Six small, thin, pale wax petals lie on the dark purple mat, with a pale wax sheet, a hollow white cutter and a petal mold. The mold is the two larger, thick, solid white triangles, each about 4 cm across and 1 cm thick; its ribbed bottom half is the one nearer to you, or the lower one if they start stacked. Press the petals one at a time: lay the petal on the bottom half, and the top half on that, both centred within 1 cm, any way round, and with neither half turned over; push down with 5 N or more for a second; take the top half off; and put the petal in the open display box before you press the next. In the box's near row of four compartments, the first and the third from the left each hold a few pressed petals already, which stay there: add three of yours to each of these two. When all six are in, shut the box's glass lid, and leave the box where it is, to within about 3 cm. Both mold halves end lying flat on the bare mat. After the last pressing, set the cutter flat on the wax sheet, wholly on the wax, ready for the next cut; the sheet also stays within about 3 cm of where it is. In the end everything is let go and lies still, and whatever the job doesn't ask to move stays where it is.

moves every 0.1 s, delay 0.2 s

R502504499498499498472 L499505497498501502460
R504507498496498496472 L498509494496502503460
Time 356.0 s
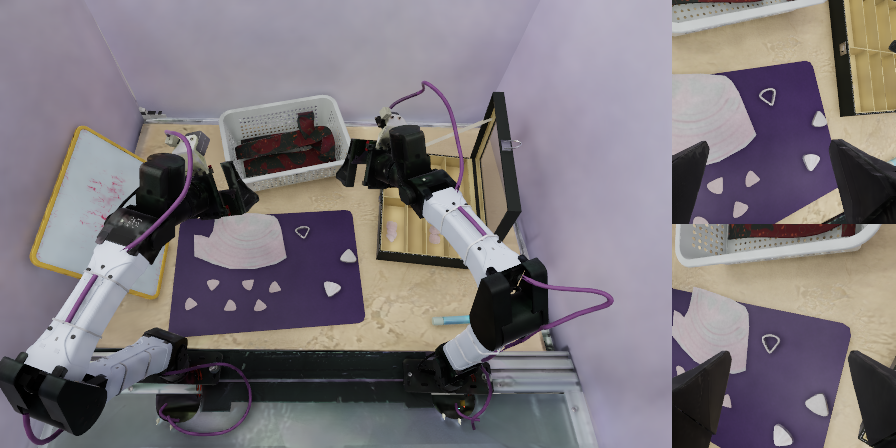C561 R517691389451555568586540531089 L455680364541553574587453485090

R507515495492497492480 L496520487492503507466
R510520494489495488500 L495529481489505510493
R514521493486493485500 L493541474486508513500
R517521492485492483500 L491549470483509516500
R520524489483491481500 L490554466481510518500
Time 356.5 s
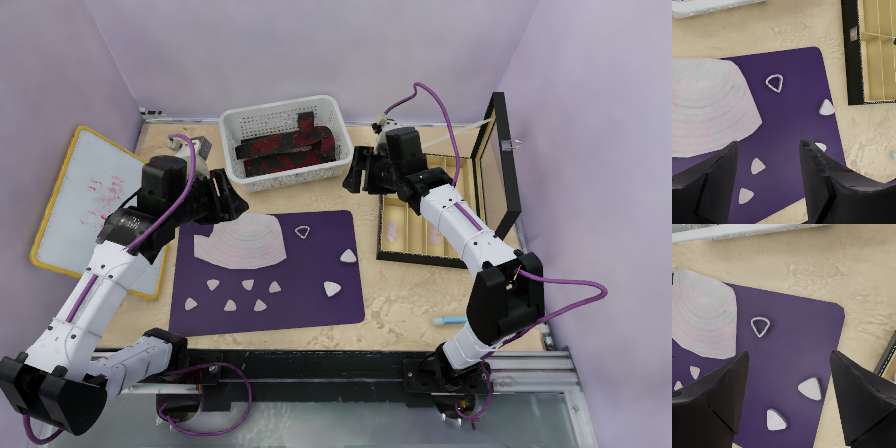C561 R519698387454565560589536529062 L454685361540559570589456487045

R521527486482490480500 L490553465480511518500
R523529485481490479500 L490552464480511519500
R524529484481490479500 L489552463480511519500
R525529484481491479500 L488551463481511519500
R526529483481491479500 L487551463481511518500
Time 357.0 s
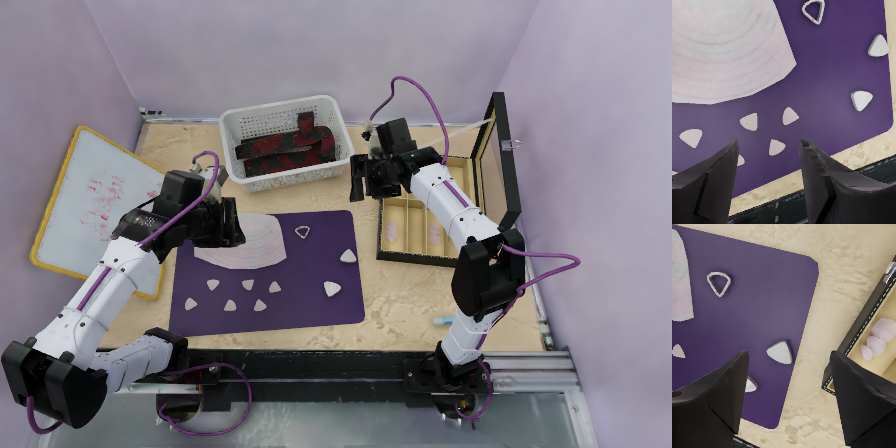C561 R524709383465585540592524531062 L451703350533580550594470486045

R528532482481491479500 L486550463481511518500
R530536480480490479500 L486549464481511518500
R527530482481490480500 L486551462481511518500
R523522486482491482500 L485553462481511518500
R516508492487492485500 L486548467483510517500
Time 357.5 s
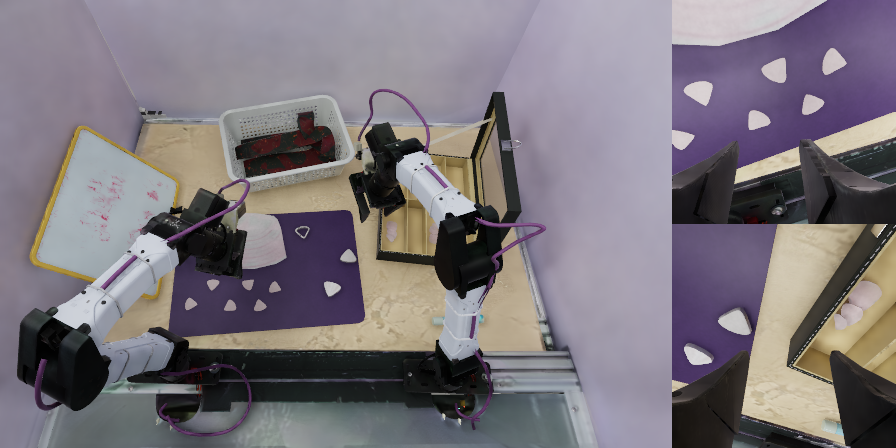C561 R532724378484598514593510536062 L448722337520595524597484480045

R512498494490493488500 L489540476485509516500
R509493494493495492500 L494526489490507511500
R506492494495496495500 L497516496493506508500
R504494493497497496500 L497508499497505505500
R503495495497498497500 L498503499499504503500
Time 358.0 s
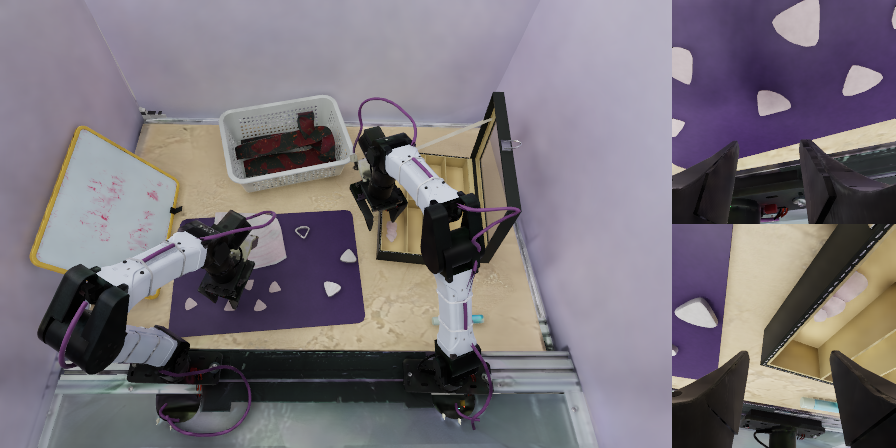C561 R537729377498600501591502541062 L445738326504600500596497473045

R502495496498498498500 L499500500500503502500
R501495496498498498500 L499499499500503502500
R501496497 L499499498499503502500
R500497499 L499499498499503502500
L499499498
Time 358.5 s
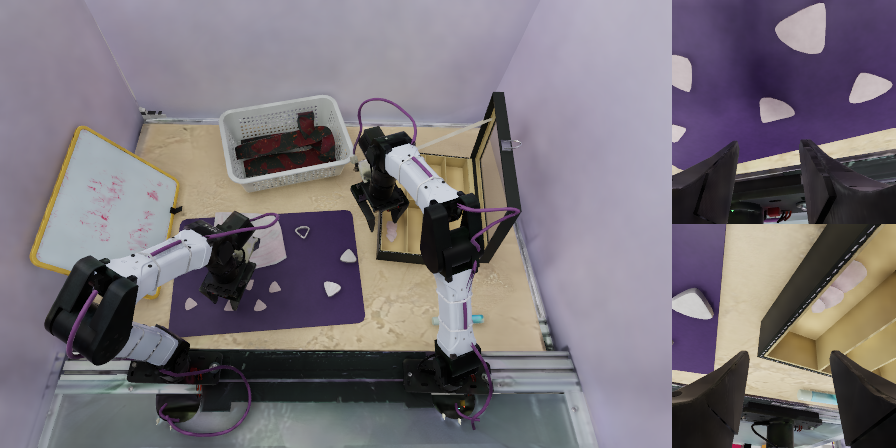C561 R538728376500600499591501542062 L444740326501600499596498472045

L498499499
L499498499
hold
L500498500
hold
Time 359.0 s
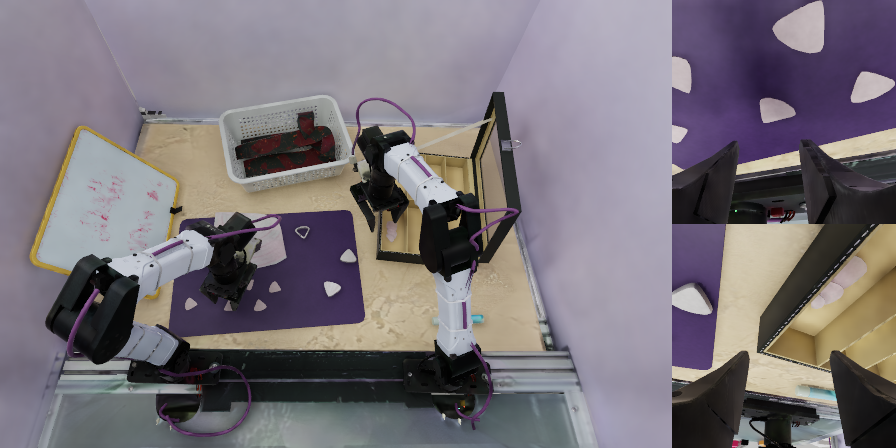C561 R538727376501600498590500543062 L444740326500600499595499469045

hold
hold
hold
hold
L503504502
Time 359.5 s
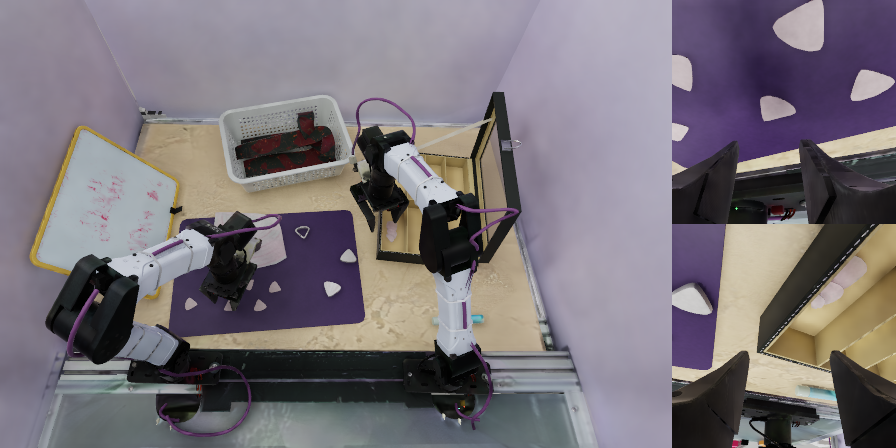C561 R538727376501600498590500543062 L444740326500600499595500469045

L506509504500501499500
L505512504
L505513504
L504510504502500498500
L503511502
L501512500
L500511498
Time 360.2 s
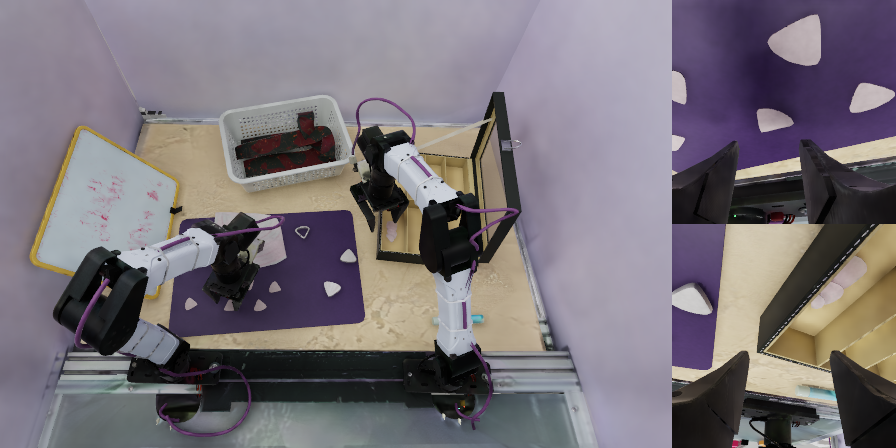C561 R538727376501600498590500543062 L445742327499600498595500468045

L500509497
L499507497
L499506497
L499506496
L499506496
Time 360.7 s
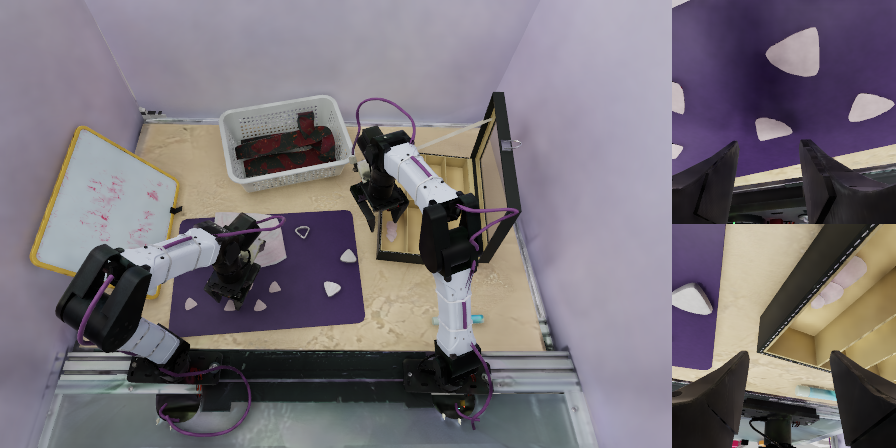C561 R538727376501600498590500543062 L446744327500600498595500468045

L499505497
L500503499
L501504500
L501507500
L500509500
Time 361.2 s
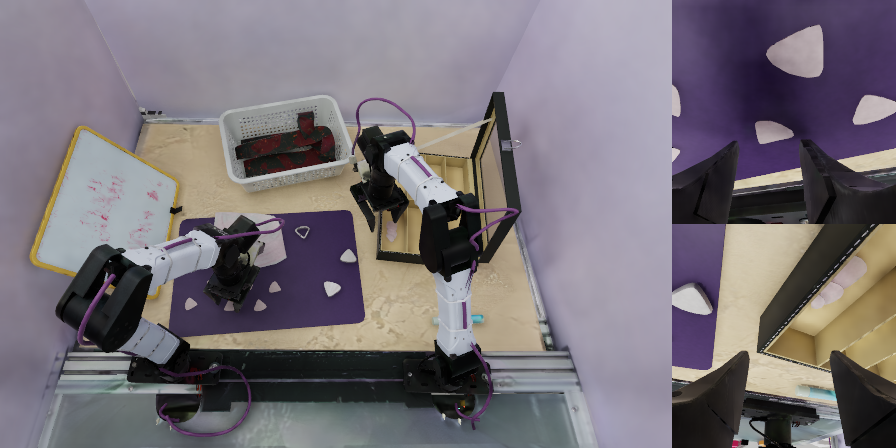C561 R538727376501600498590500543062 L445745326500600498595500468045

L500507500
L500504500
L500502501
hold
hold
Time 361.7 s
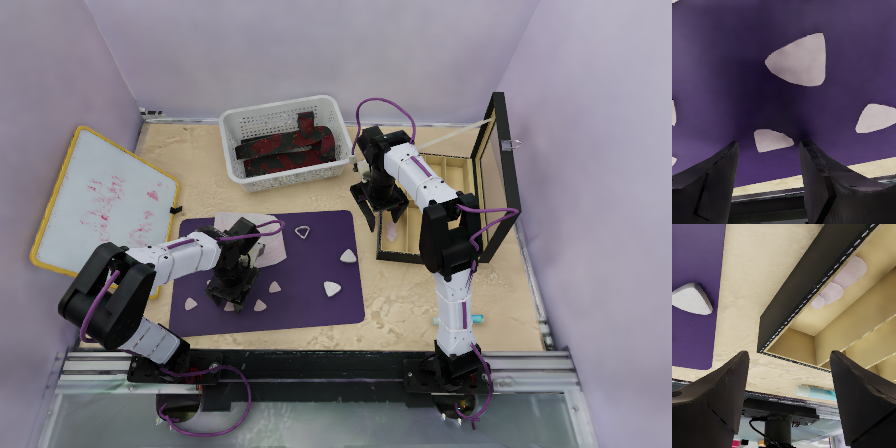C561 R538727376501600498590500543062 L445747326500600498595500468045

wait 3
L501502501500500500494
L501502500500500500494
L501502500500500500488
L500502500500500500488
L500502500500500500488
L500502500500500500488
L500502499500500500488
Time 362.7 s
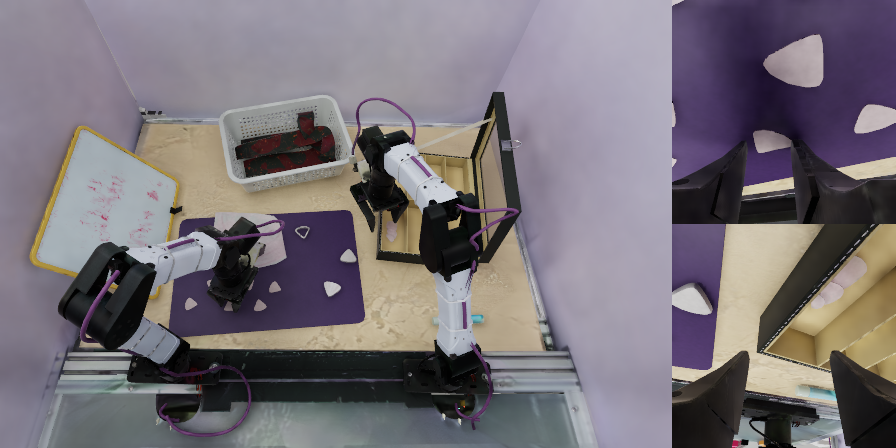C561 R538727376501600498590500543062 L445747326500600498595499468031

L500502499500500500488
L500502499500500500494
L500502499500500500494
L500495499500500500494
L500488499500500500504
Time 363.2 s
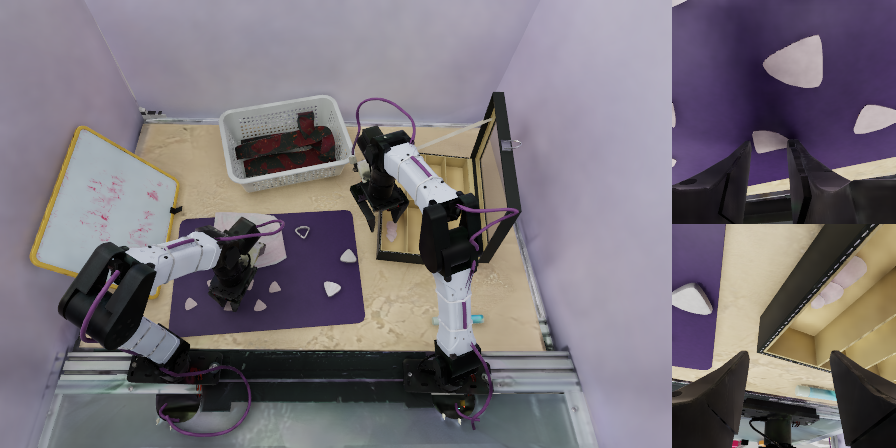C561 R538727376501600498590500543062 L445747327500600498595499468026

L500482499
L500476499
L508471502500495500500
L517467505501491499500
L538471508501486500500
L553476508500483500500
L566483509498479501500
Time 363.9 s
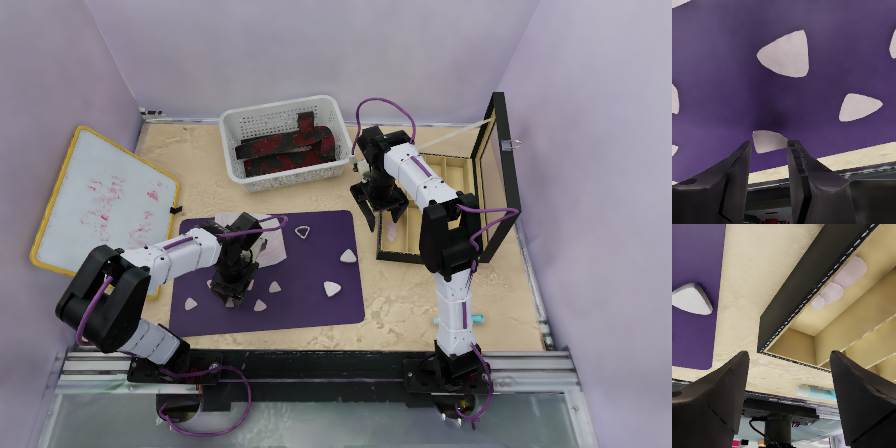C561 R538727376501600498590500543062 L449742328501600500595499470026

L570487510498476502500
L571487511498473502500
L571486511499472502500
L570486511499472502500
L568486511499472502500
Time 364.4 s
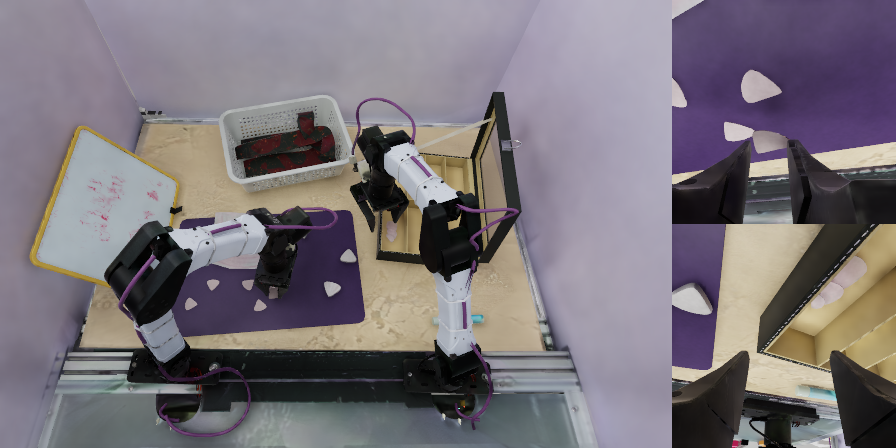C561 R538727376501600498590500543062 L475739333501600500599499487026

L562490510499474503500
L557493508498475503500
L536497504498478504500
L519500501498481504500
L502496498498486504500
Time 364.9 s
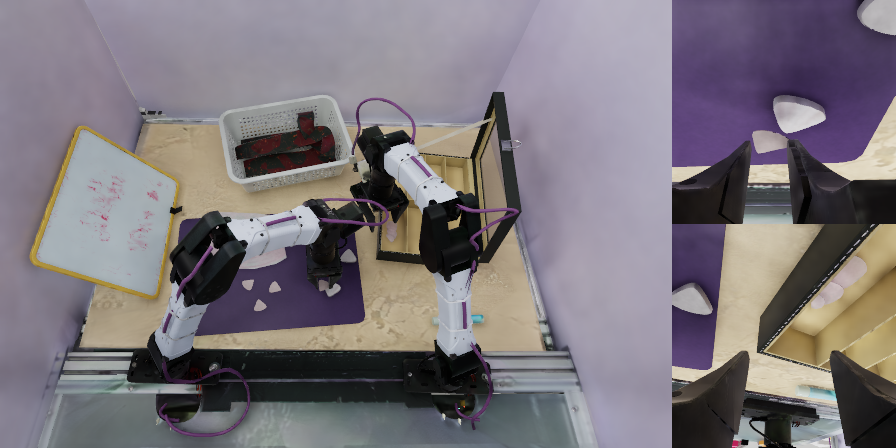C561 R538727376501600498590500543062 L504740340502600500599498513026

L498492498499491503500
L498489500500494502500
L498489500500496502500
L498489500500497502500
L497489500500497502500
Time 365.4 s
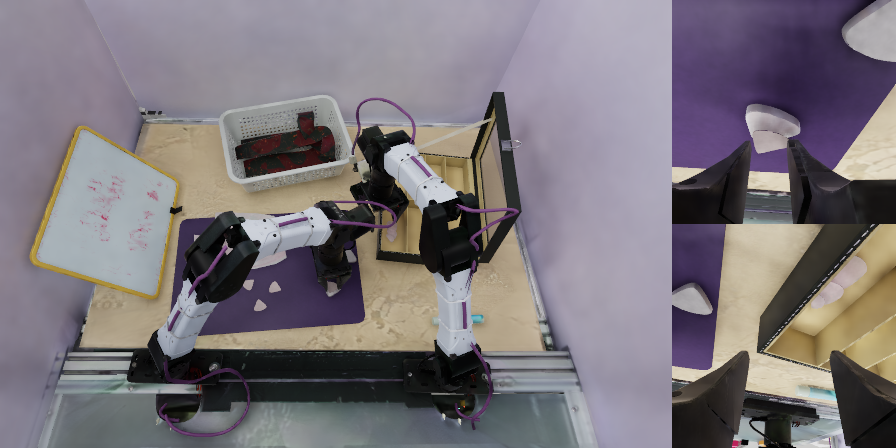C561 R538727376501600498590500543062 L507742339500600499597500524026

L498490500
L498492499
L498495500
L499496500
L500497500
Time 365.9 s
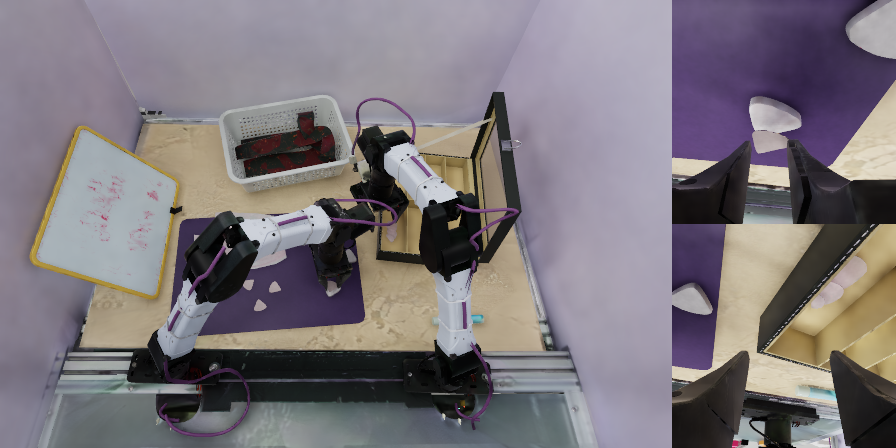C561 R538727376501600498590500543062 L507740339499600498596502527026

L501497500
L502497501
L502497501
L502497501
L502498501
L501498501
L501498501
L501498501
L501498501
L501498501
L501498501
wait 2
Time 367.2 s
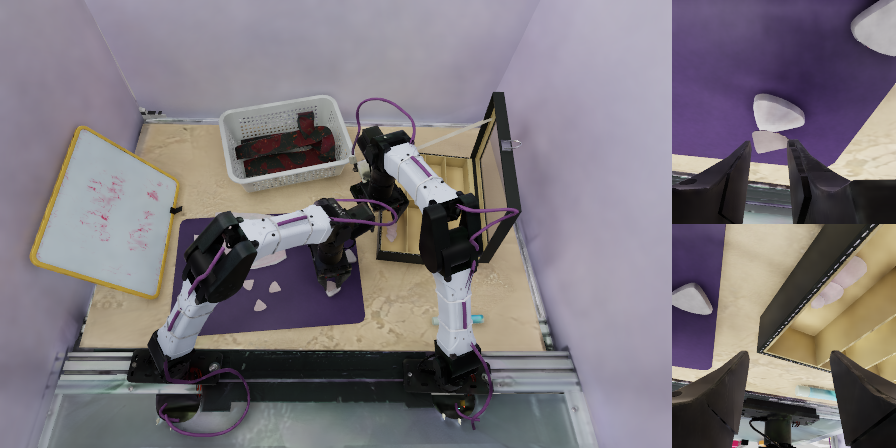C561 R538727376501600498590500543062 L506740339498600498596502527026

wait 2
L501505501
L503508502
L503511502
L502514501
L501515501
L500516500
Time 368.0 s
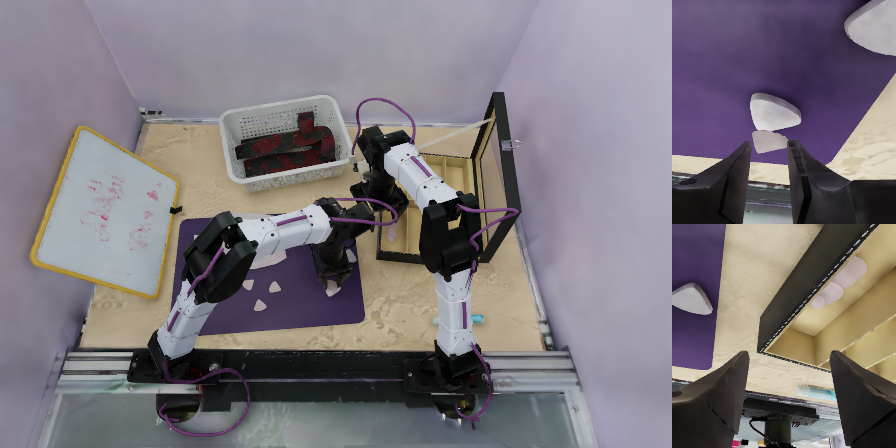C561 R538727376501600498590500543062 L507739340499600499596501527026

L498516499
L496517498498500503500
L496517497498501503500
L495517497497501503500
L494517496497500504500
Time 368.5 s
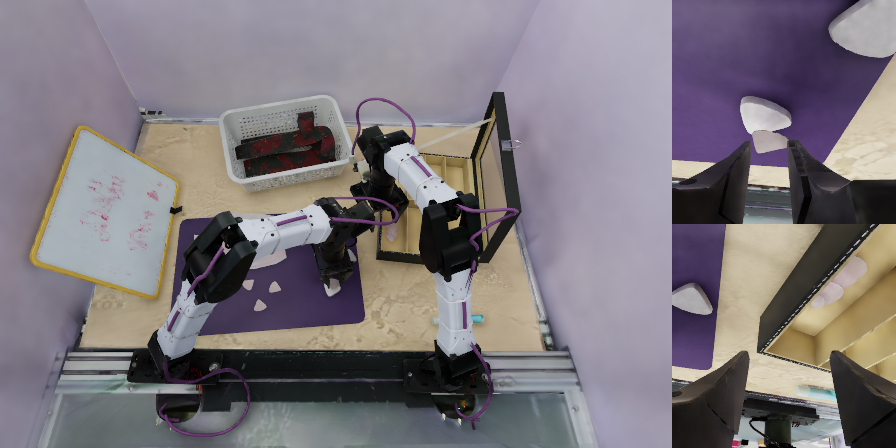C561 R538727376501600498590500543062 L508740341501600501596498527026

L494516496497501504500
L494516496497500504514
L495514496498500503512
L496508498498500502510
hold
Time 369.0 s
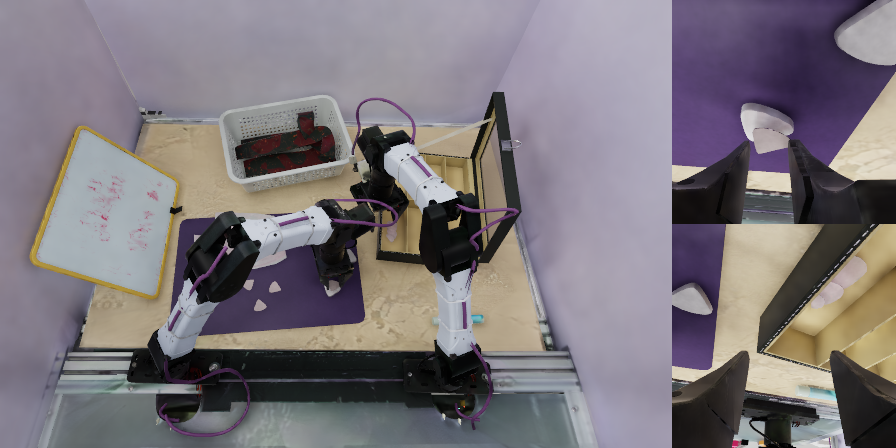C561 R538727376501600498590500543062 L508742340500600499596501527033

L502498501
L502497501
L502491501
L502486501
L503480502
L501476501
L493475499500497500500
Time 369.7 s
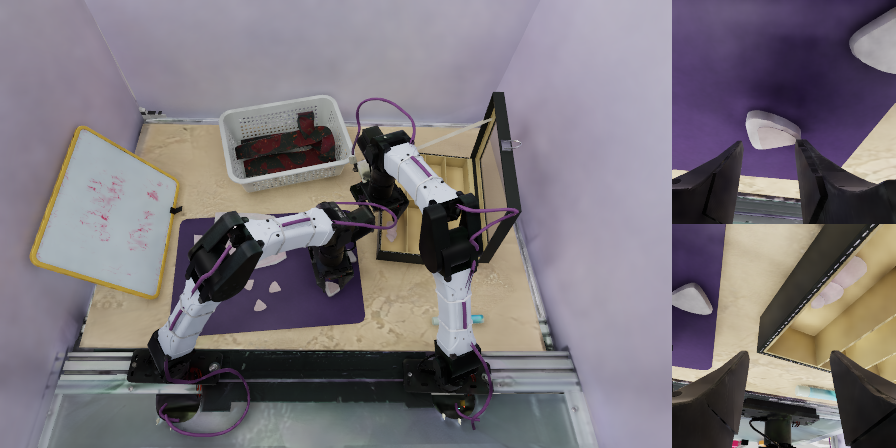C561 R538727376501600498590500543062 L507743340498600499596502527038

L484474497500493500500
R495500496 L464474494500489500500
R489500492500499500500 L447473492501486499500
R478501484500497500500 L433476493501483498506
R467502475500497500500 L432480498503481497506
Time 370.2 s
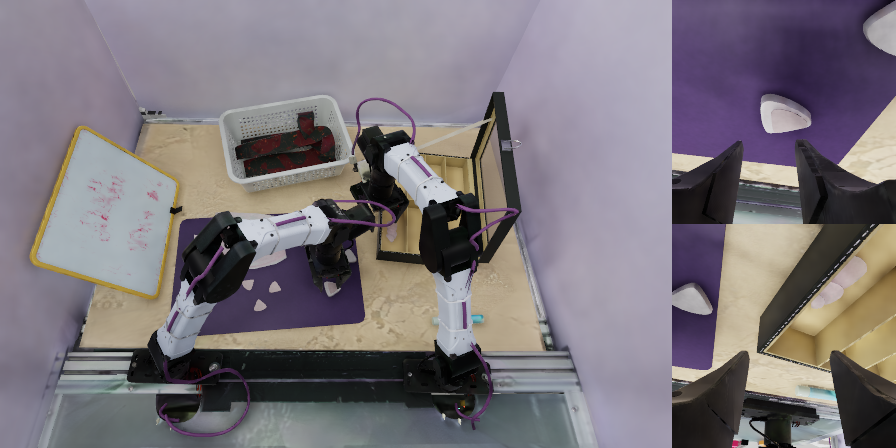C561 R538727376501600498590500543062 L502740338496600497595504530038

R458506467500496500500 L434486498503481496505
R452506464501497501500 L435490497503481497500
R457510470503498502500 L434492496503481497500
R464515476504499502500 L434492496503481497500
R478517486504500502500 L433493495503482498500
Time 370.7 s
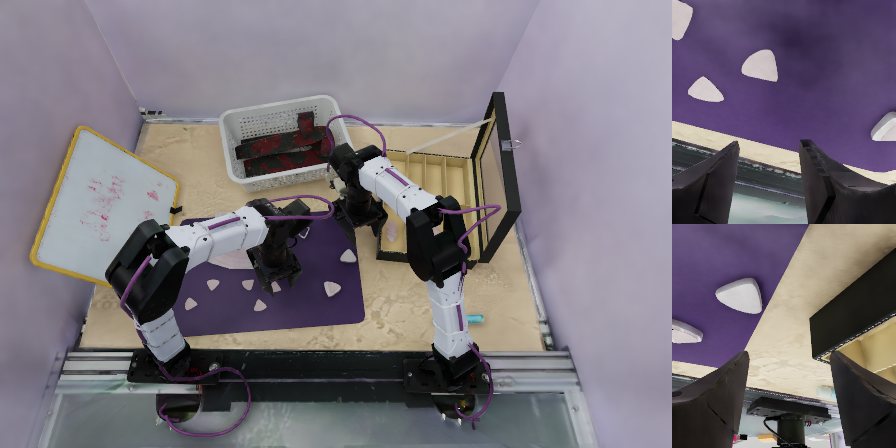C561 R524732365503600495586500550062 L473734334497600496586505550044

R487517494504501502500 L432493494502484498500
R493509500504501502500 L431495491501485499500
R496504501503502502500 L430496489500486499500
R498500500 L434497485499490500500
L439497483498493500500
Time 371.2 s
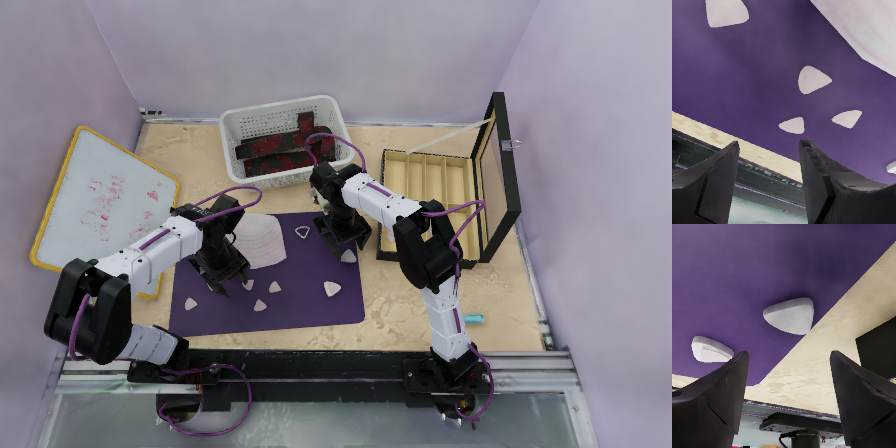C561 R517738360502600497585500552062 L446732333500600500569500572044

R500499497 L456498484498497500500
R501499497 L471500486497498499500
R500498497 L488500488497501499500
R500497498 L496500490498502499500
R499496500 L499500491
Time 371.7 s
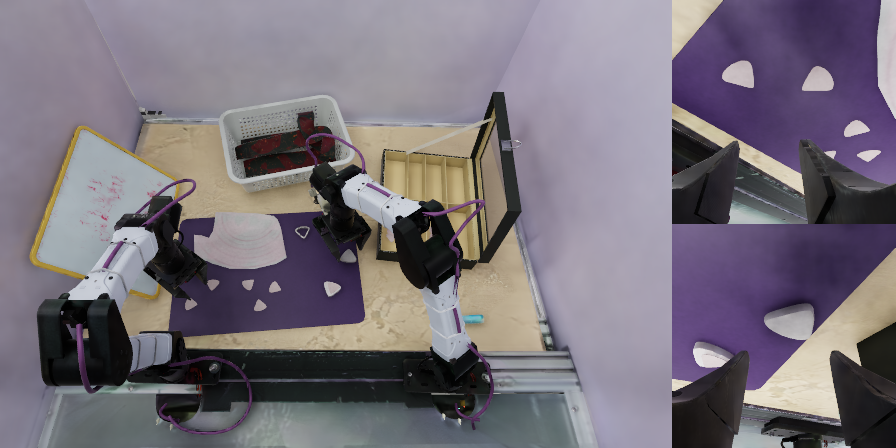C561 R517739360502600497586500552062 L425731331499600501558500581044

R499495500 L500500492
R499496501 L500500492
L500500492
L500500493
L500500496
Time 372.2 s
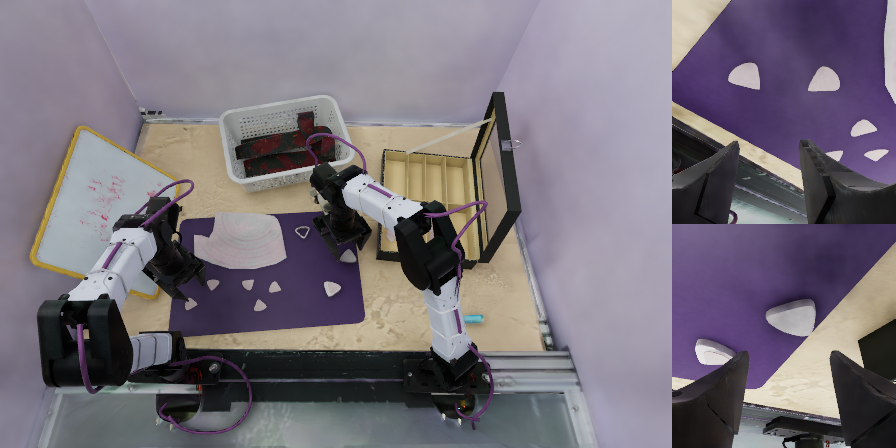C561 R516738360501600498586500551062 L425731330499600500560500580044

L501500498
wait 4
R496502506500498500500
R493503511500497500500
R492503512500497500500
R494507510499497499500
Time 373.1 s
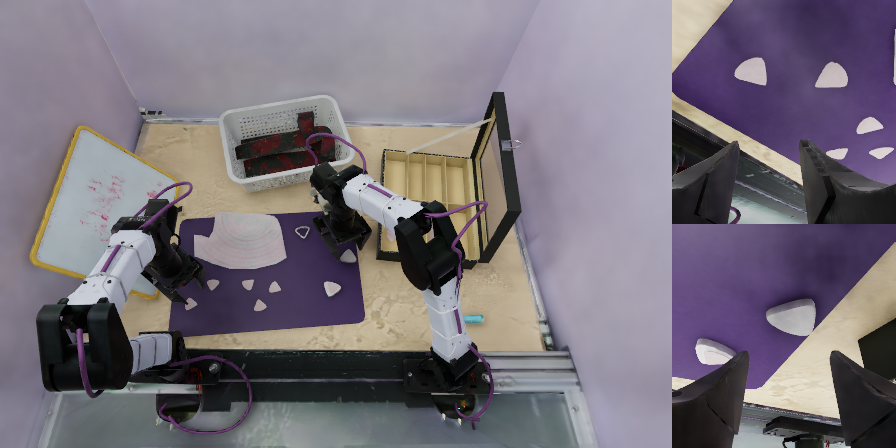C561 R516738360501600499586500551062 L425731328500600499560501580044

R499513503497497498500
R501515500497497497500
R501515500497498498500
R501516500498498498500
R501518500498498498500
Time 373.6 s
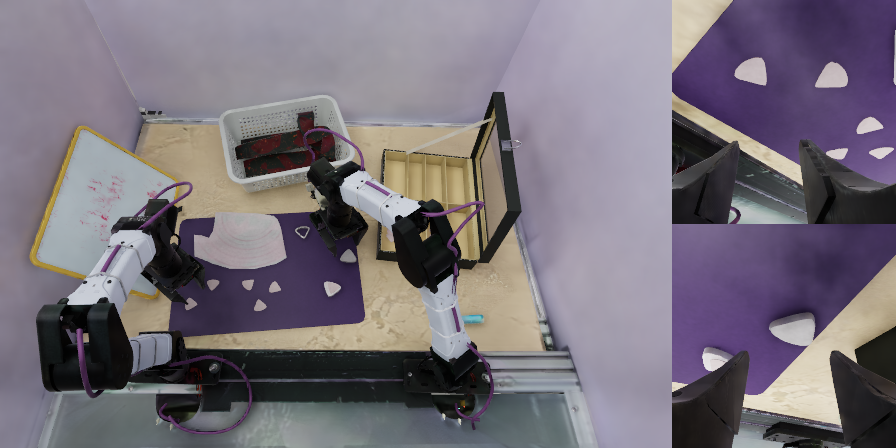C561 R514738363499600500586500552062 L425731328500600499560501580044

R501521499498498498500
R502524499497498498500
R502525498497498498500
R502525498497498498500
R503522498497498498500
R502519498497498498500
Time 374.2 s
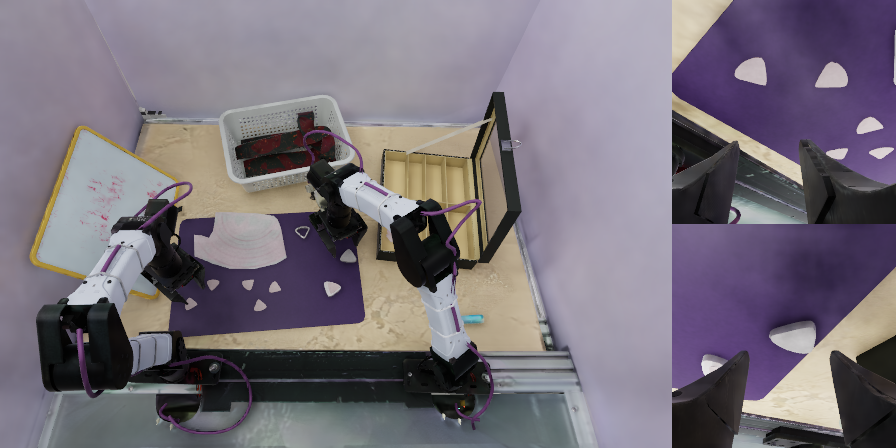C561 R514740363499600501586500552062 L425731328500600499560501580044

R502517498497498498500
R503517497497498498500
R503516497497498498500
R503516497497498498500
R503514497497498498500
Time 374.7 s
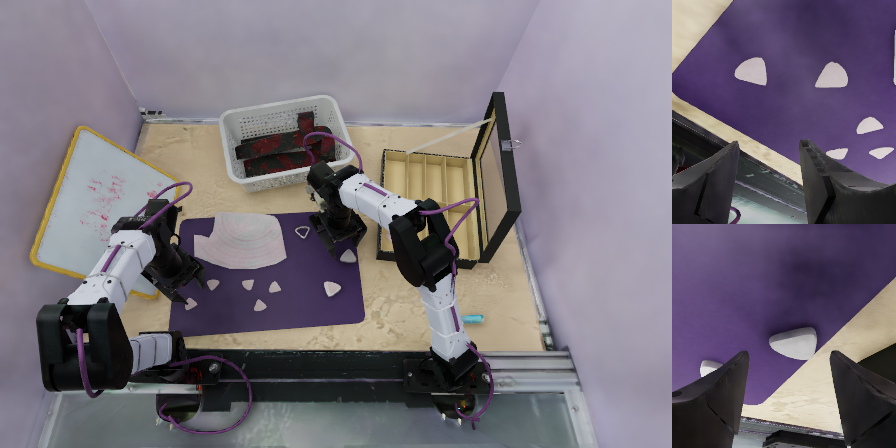C561 R514741364499600501586501552062 L425731328500600499560501580044

R502509498
R501503499
hold
R500498501
hold
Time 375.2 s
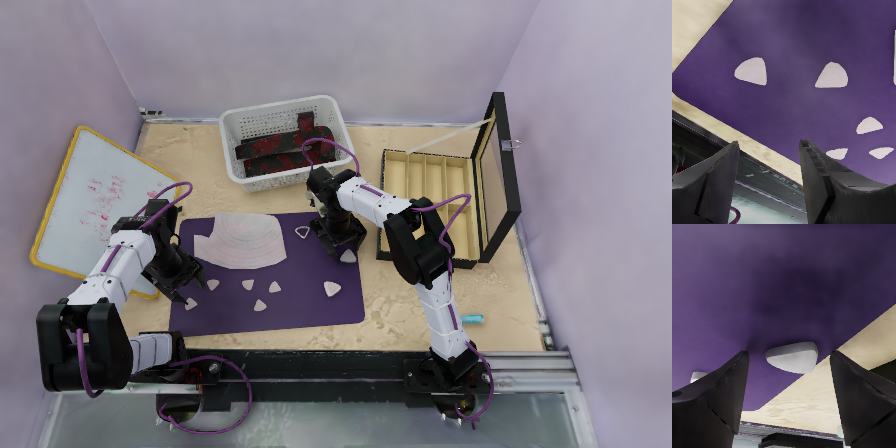C561 R514745363501600498585500553062 L425731328500600499559501580044

R500498500
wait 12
R500499501500500500463
R500499501500500500463
R499499501501500500474
R499499501501500500488
R499499501501500500488
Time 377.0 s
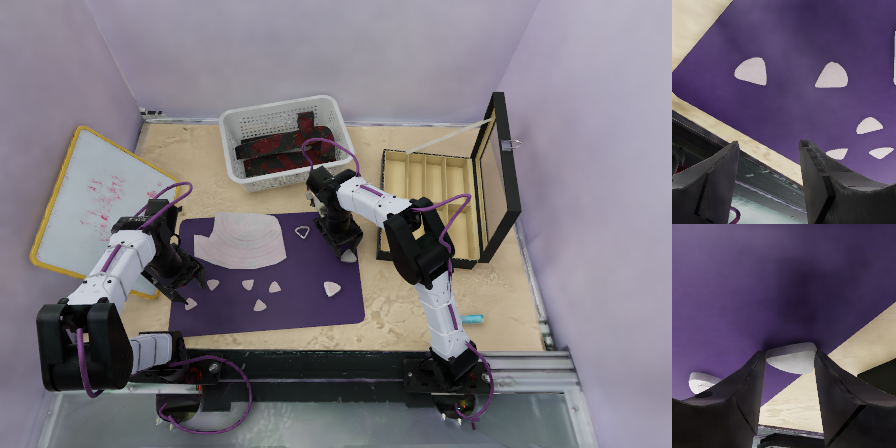C561 R515745363502600498584500554037 L425731328500600499559501580044

R499499501500500500488
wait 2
R499493501
R499487501
R499481501
R498476502
R496474498501505501490
R494474492501510501490
R486477471501516501490
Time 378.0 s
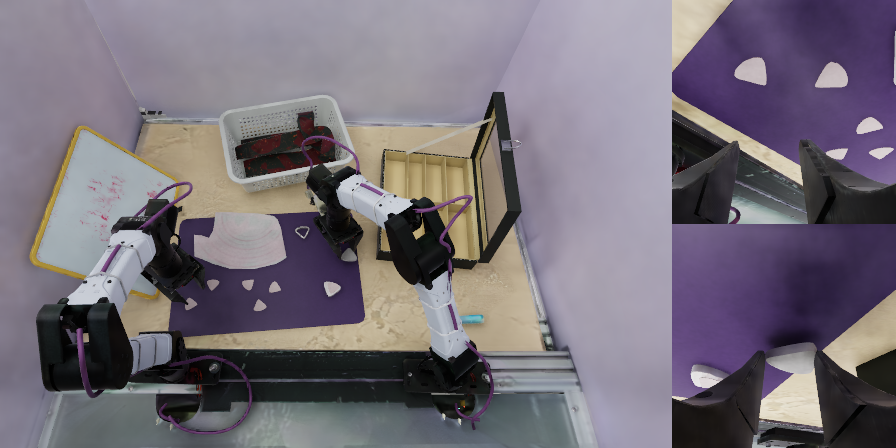C561 R515743363502600497584500554037 L425731328500600499559501580044

R477479453502520501490
R473487440501522500490
R471496439501523500490
R479503461501523501490
R488508480501521501490
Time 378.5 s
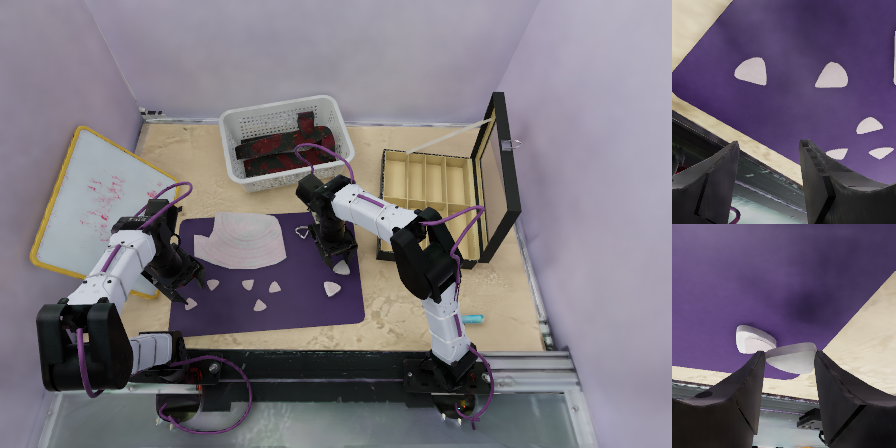C561 R509736348502600498591499541037 L425731328500600499559501580044

R494506495501516501490
R497502501501511502490
R498500501501507501490
R500500501501504501490
R501500500500503501490
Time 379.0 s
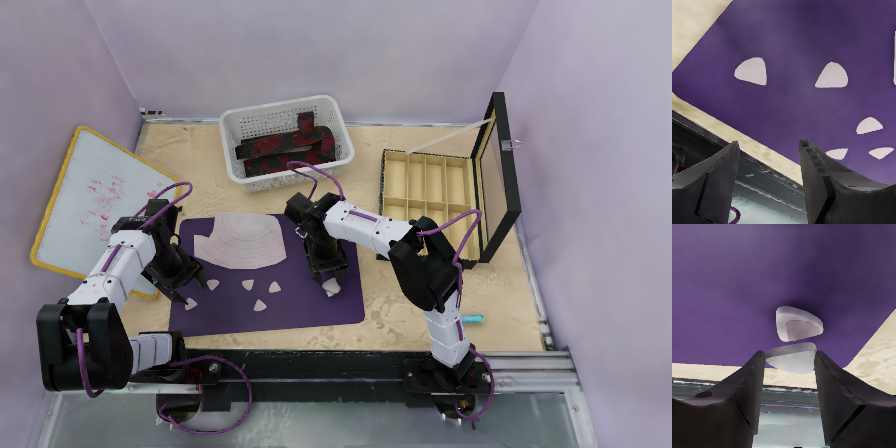C561 R504738340502600498597498525037 L425731328500600499559501580044

hold
hold
hold
hold
hold
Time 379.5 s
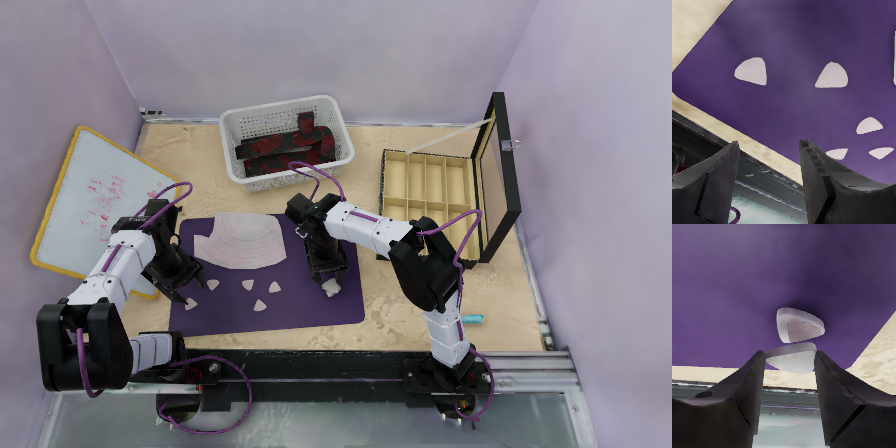C561 R504738340502600498597499523037 L425731328500600499559501580044

R501505501500498500490
R502511501500496499490
R502513501500496499490
R501513501500496499490
R500511501500497500490
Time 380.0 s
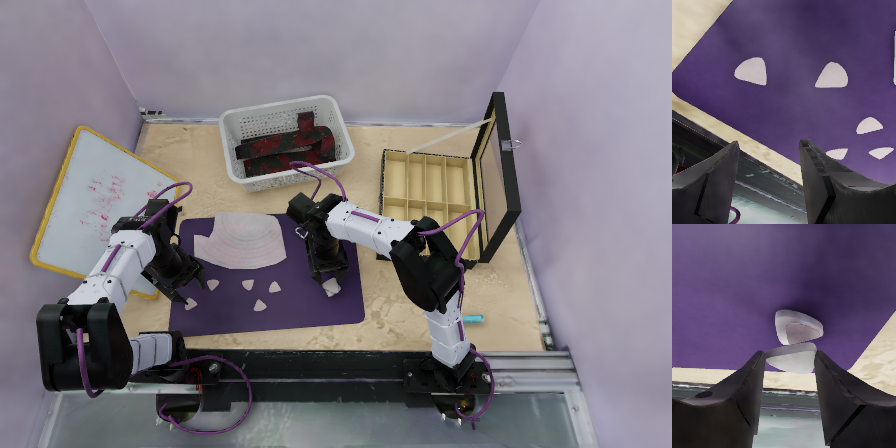C561 R505739340501600499598499522037 L425731328500600499559501580044

R501510500499497499490
R501508500499497499490
R501507500499497499490
R501507500499497499490
R502507499499497498490
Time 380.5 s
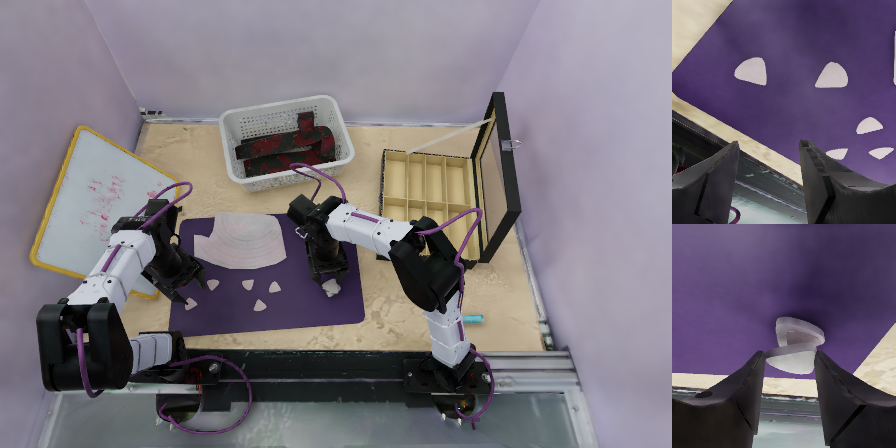C561 R504740341500600500597500522037 L425731328500600499559501580044

R502506499499497498490
R502506499498498498490
R502509498
R501511498
R500511499
